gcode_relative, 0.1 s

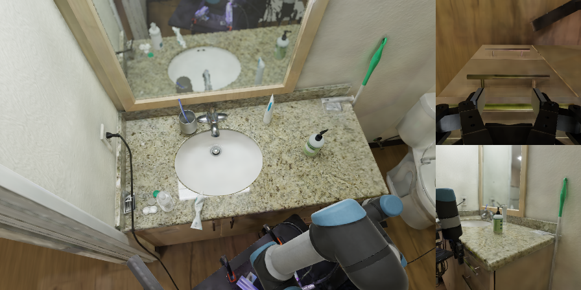R 498 50 -39, 7 14 -99, -85 53 1, 53. Camera -154 208 1213, 29 35 -89, 77 -64 0

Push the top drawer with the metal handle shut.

G91 G1 X-0.9 Y-1.5 Z4.8 A-0.8 B0.5 C0.0 S70.2
